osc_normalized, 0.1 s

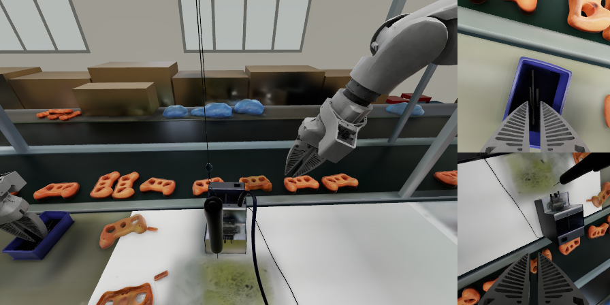R 288 -151 255, 24 27 -93, 27 90 33, 13. L 239 632 36, 8 -9 -99, 24 -96 11, 19. Base. Camera -116 27 579, 84 -1 -54, -1 -100 0

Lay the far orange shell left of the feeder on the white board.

[0.000, 0.000, 0.000, 0.000, 0.000, 0.000, 0.77, -0.010, 0.005, 0.066, 0.001, 0.005, -0.001, 0.66, 0.000, 0.000, 0.000]
